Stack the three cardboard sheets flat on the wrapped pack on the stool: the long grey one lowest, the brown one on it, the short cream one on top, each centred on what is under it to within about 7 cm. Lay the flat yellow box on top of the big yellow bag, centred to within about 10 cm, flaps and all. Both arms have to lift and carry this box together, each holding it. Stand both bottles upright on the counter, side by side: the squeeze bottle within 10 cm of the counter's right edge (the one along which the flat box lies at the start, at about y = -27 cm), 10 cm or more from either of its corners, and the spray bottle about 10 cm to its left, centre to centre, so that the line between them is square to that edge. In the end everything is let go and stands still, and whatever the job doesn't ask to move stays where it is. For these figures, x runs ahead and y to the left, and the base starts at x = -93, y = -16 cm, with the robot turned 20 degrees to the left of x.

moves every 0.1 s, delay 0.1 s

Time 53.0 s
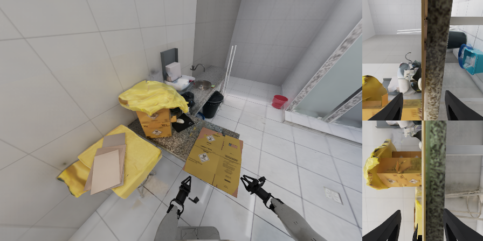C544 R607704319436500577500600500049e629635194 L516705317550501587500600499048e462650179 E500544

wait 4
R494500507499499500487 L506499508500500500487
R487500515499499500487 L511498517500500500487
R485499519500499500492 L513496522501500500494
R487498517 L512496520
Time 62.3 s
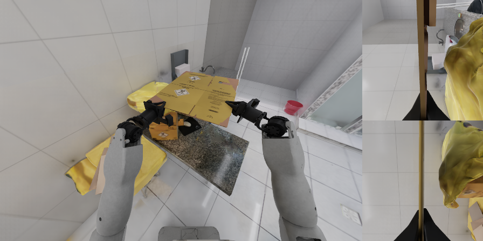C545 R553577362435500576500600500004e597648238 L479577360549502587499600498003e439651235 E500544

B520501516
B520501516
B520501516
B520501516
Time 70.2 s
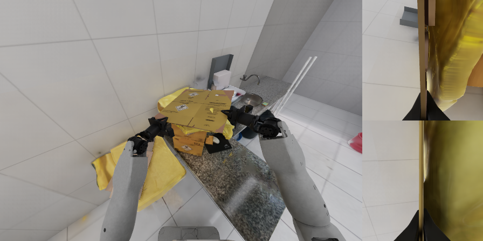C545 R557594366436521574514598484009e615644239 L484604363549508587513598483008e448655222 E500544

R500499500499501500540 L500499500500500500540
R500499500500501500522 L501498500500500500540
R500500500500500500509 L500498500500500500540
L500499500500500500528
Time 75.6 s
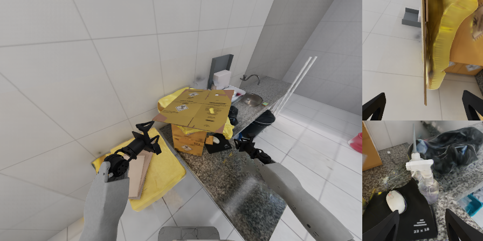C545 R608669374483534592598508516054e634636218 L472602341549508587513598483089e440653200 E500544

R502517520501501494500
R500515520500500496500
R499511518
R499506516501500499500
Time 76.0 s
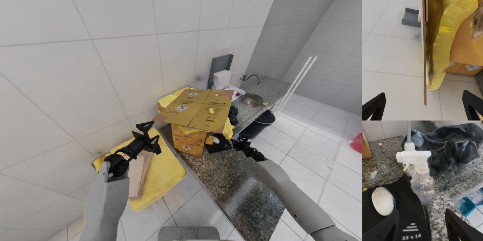C545 R609677381486536592599501515054e631638225 L472602341549508587513598483089e440653200 E500544

R499501510
R498502508
R498504508
R498504509
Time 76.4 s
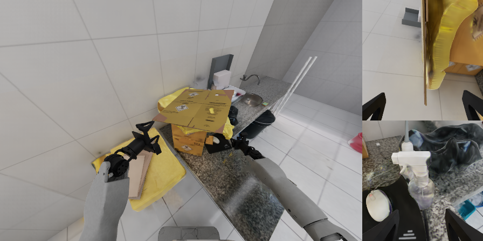C545 R609680385486535592599500515054e629639229 L472602341549508587513598483089e440653200 E500544

R497502508
R498501507
R498501507
R498502507
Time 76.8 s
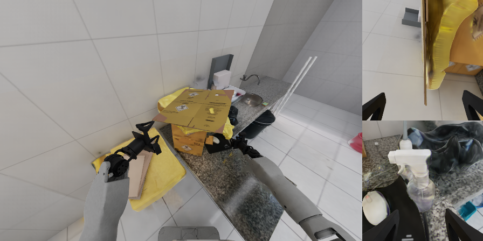C545 R609681388486535592599500515054e627639231 L472602341549508587513598483089e440653200 E500544

R498500505
R498498503
R499498501
R499498501
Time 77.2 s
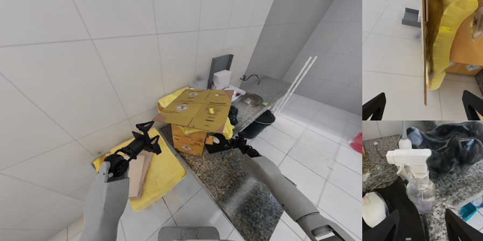C545 R608682389486535593599500515054e626639233 L472602341549508587513598483089e440653200 E500544

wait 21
R498501510
R496503520
R495502526
R494499527
R495501527
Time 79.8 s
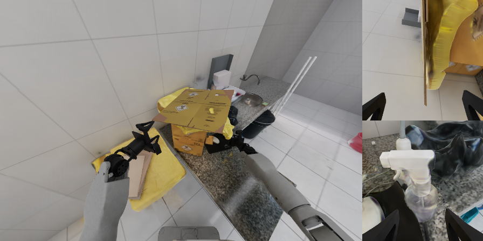C545 R607685394486536592599500515054e623640239 L472602341549508587513598483089e440653200 E500544

R496504526
R496504523
R496503521
R497502518
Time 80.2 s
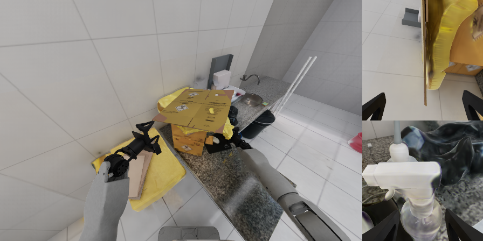C545 R605687404486535592599500515054e617639249 L472602341549508587513598483089e440653200 E500544

R498501515
R499499508
R500498503
hold
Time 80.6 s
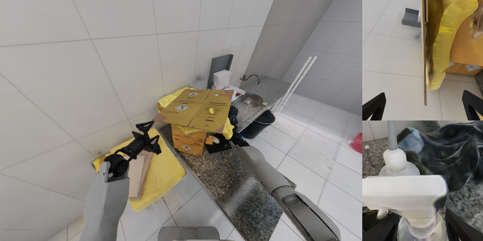C545 R604688410486535593599500515054e614639255 L472602341549508587513598483089e440653200 E500544

hold
R500499499500500499460
R500499500500500499460
R500499500500500500460
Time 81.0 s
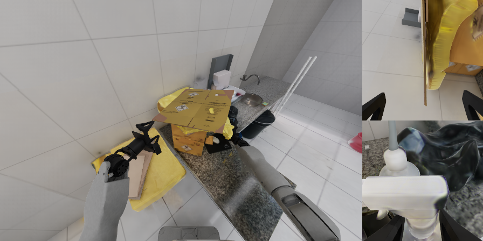C545 R604688410486535593599500515035e614639255 L472602341549508587513598483089e440653200 E500544

R501499500500501500471
R501499500500501500471
R500499500500500500471
R503490501
R506481501
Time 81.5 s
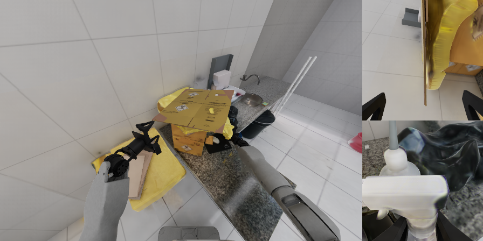C545 R604688410486535593599499515030e614638255 L472602341549508587513598483089e440653200 E500544

R507476502
R511471503
R509482502
R505490501
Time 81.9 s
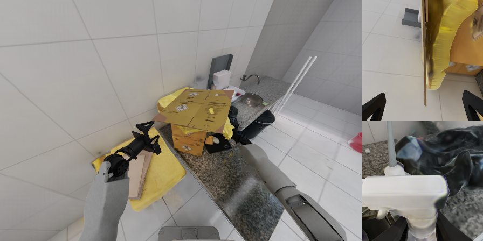C545 R606682410486536592599499515030e616638254 L472602341549508587513598483089e440653200 E500544

R501496500
R500497500
R500497501
R500496501
R500497500
R500498500
R499497500
R499497500
R500498500
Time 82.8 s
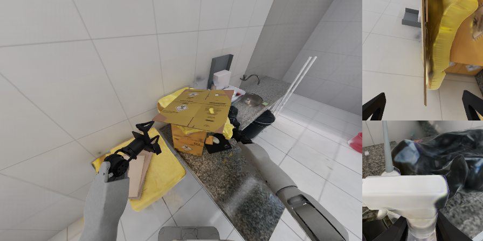C545 R607681410486536592599499515030e617637254 L472602341549508587513598483089e440653200 E500544

hold
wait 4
R508497492
R516496483
R522495478
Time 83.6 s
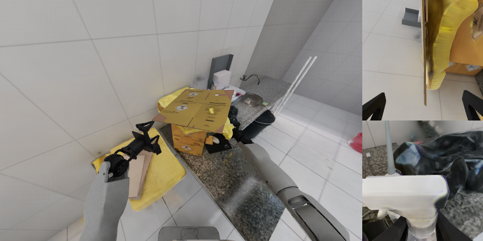C545 R607679409485535593599500516030e619637252 L472602341549508587513598483089e440653200 E500544

R526499476
R523498476
R519496476
R517496475
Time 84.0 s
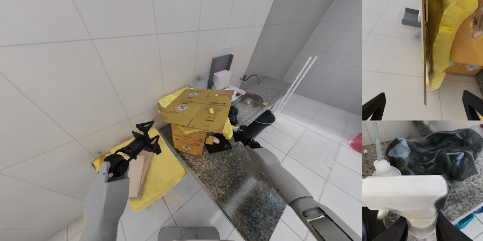C545 R615679402486535593599500515030e625637245 L472602341549508587513598483089e440653200 E500544

R517497474499501499490
R515499473
R512500472499502500490
R510501471e507500470
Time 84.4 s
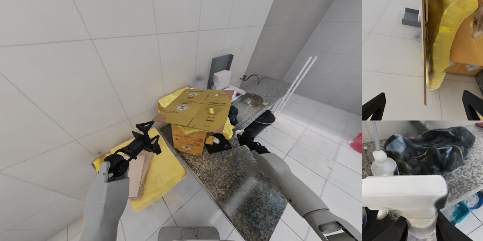C545 R622677391487535593599500514030e631636234 L472602341549508587513598483089e440653200 E500544

R507501470500502499490
R505503469500502499490
R503503468499502499490
R506502469499502500490
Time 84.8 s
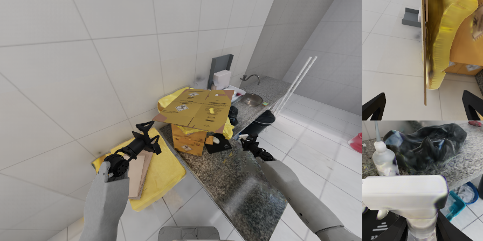C545 R625678381490535593599500511030e634636224 L472602341549508587513598483089e440653200 E500544

R507500470500502500490
R507501470500503499490
R505501470
R504502469499502500490
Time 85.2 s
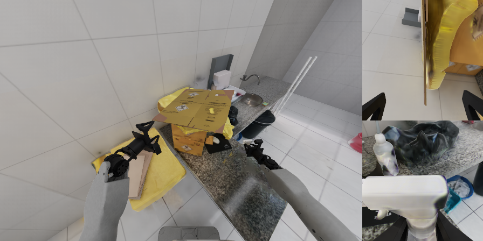C545 R627678370493535593600500507030e636635213 L472602341549508587513598483089e440653200 E500544

R506501470
R506500470500502499490
R506500470500503499490e500494471
R505501470
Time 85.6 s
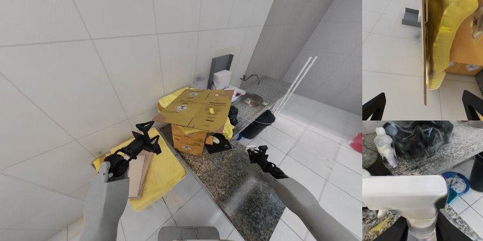C545 R629679358496535594600500505030e638633202 L472602341549508587513598483089e440653200 E500544

R504502469499502500490
R502503469499502500490
R504502469500503500490
R505502470
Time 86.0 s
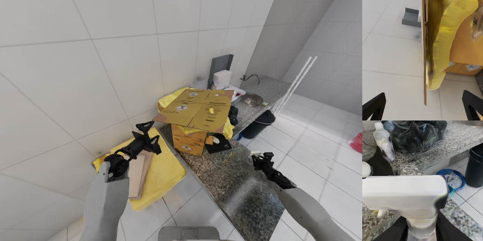C545 R632679345499535594600499501030e639629190 L472602341549508587513598483089e440653200 E500544

R504502469499502500490
R504502469499503500490
R504501469
R504503470500502500490
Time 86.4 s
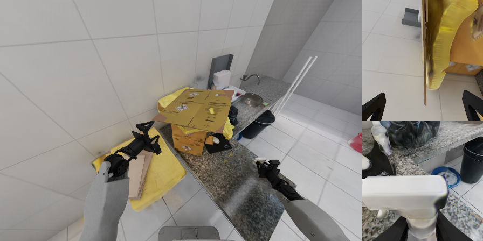C545 R635679334503535594600499497030e639626180 L472602341549508587513598483089e440653200 E500544

R505506469e492492474
R505508471499502500490e490494476
R504510474
R502508483
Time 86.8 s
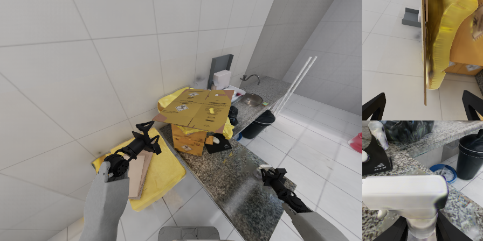C545 R637682323505535594600500495030e637623171 L472602341549508587513598483089e440653200 E500544

R504505487
R505505489
R505505490
R503505490
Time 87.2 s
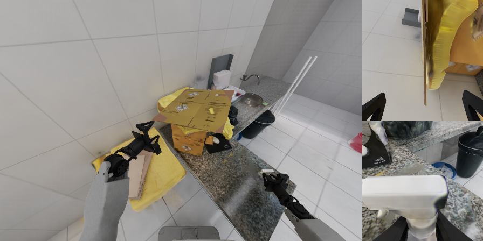C545 R638684318505535594600500495030e636622167 L472602341549508587513598483089e440653200 E500544

R503505491
R502502495e492502495
R501502498e491504497
R501505498
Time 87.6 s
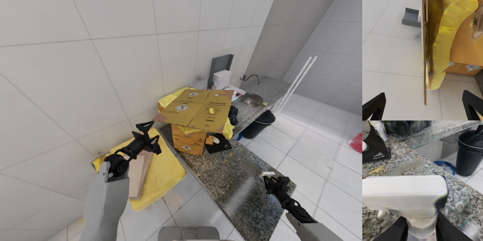C545 R639686315505535593600500495030e635622166 L472602341549508587513598483089e440653200 E500544

R500508497
R501504500
hold
hold
